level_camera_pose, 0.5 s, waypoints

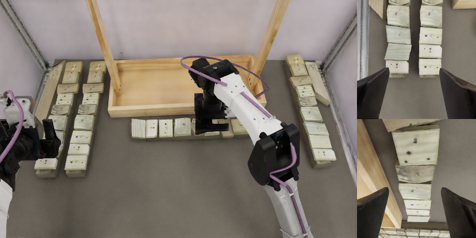R 64 782 453, 4 100 4, 0 4 -100, 80. L -378 677 328, -1 65 76, 100 0 1, 79. Camera 875, -1 86 51, 100 1 0
R516696363504600504500504400080 L405669332499565576600500501079

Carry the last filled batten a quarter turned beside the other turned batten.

R515704363505600500502500400080 L405669332499565576600500501080
